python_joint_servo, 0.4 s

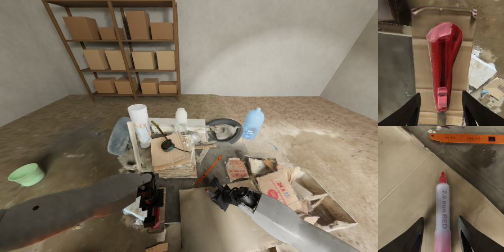R joints -13 -46 48 113 -39 -48 2, 465 -80 20, 38 47 -80, 76 -65 -1, 40. L joints 55 65 -87 -118 -35 -21 71, 402 230 60, -1 0 -100, -17 99 0, 48. Torso joints -625. Base. Camera 153 61 727, 81 1 -58, 1 -100 0
right.servo_j([-0.229, -0.809, 0.830, 1.964, -0.682, -0.844, 0.030])
right.gripper.move(0.040)
left.servo_j([0.967, 1.129, -1.525, -2.067, -0.607, -0.371, 1.239])
left.gripper.move(0.048)
torso.move(-0.625)
base.move(0.000, 0.000, 0.000)

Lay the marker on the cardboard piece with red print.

right.servo_j([-0.276, -0.829, 0.898, 1.960, -0.741, -0.808, -0.016])
left.servo_j([0.990, 1.145, -1.512, -2.098, -0.568, -0.373, 1.271])
left.gripper.move(0.050)
